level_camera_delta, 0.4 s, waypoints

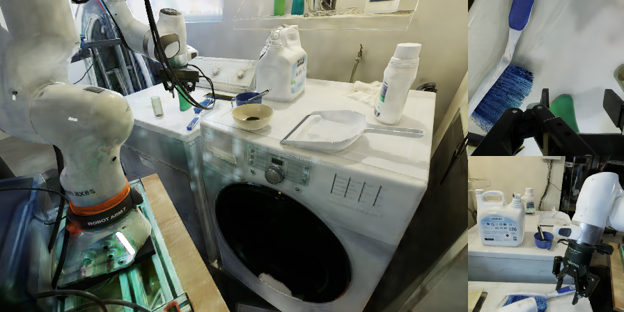R -260 326 989, -16 93 34, -99 -13 -10, 60. Camera 357, -4 56 83, 100 7 0

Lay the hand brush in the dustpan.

R569496480456549491499
